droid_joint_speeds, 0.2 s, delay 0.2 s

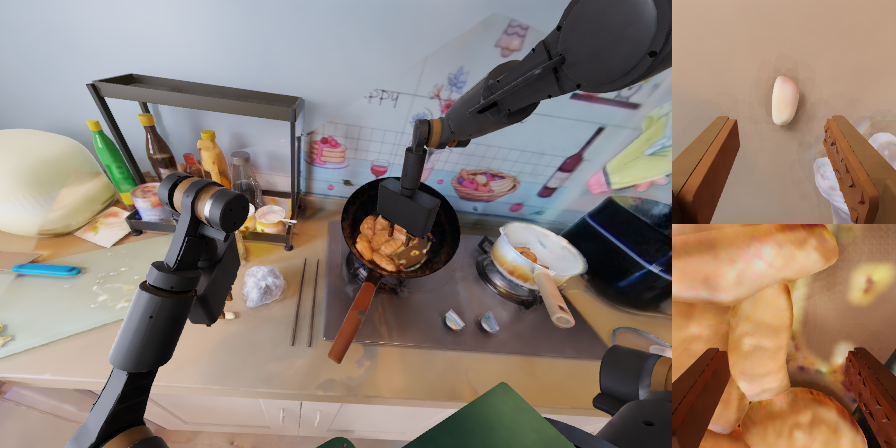R joints 60 106 59 86 28 59 46, 507 -397 108, -5 -15 -99, -96 -28 9, 45. L joints -140 -137 126 -81 15 135 -112, 485 45 50, -1 -1 -100, 92 -40 0, 32. Base. Head -24 42. Camera 183 -20 513, 67 -37 -64, -39 -91 12

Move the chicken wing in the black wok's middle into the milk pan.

[-0.09, -0.06, 0.04, 0.04, 0.05, -0.12, -0.05, 0.38, 0.00, 0.00, 0.00, 0.00, 0.00, 0.00, 0.00, 0.56, 0.000, 0.000, 0.00, 0.00, 0.00]
